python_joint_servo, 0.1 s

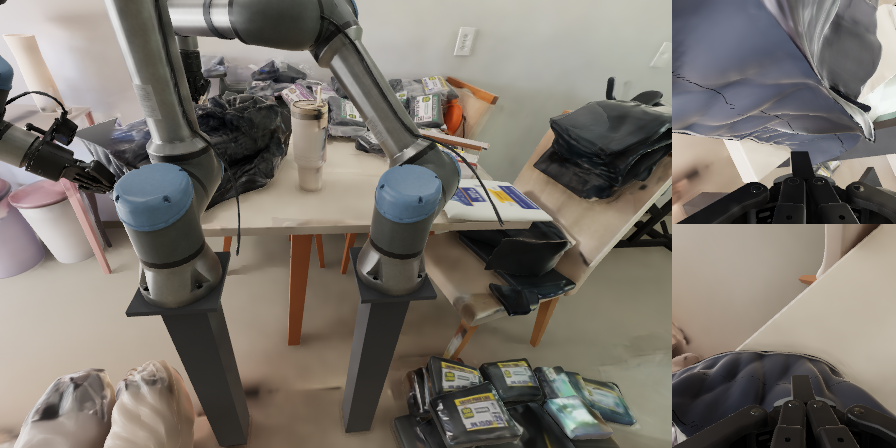R joints -41 -138 -46 -83 90 -2, 636 312 176, 4 5 -100, 76 -65 0, 0. L joints -5 -93 -128 -98 76 111, 209 386 99, 17 -76 -63, -42 -64 65, 0. Camera -474 -13 497, 80 -13 -59, -12 -99 6
right.servo_j([-0.714, -2.402, -0.810, -1.443, 1.578, -0.026])
right.gripper.move(0.000)
left.servo_j([-0.086, -1.617, -2.240, -1.718, 1.333, 1.932])
left.gripper.move(0.000)

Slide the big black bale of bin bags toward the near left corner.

left.servo_j([-0.112, -1.641, -2.219, -1.756, 1.357, 1.900])
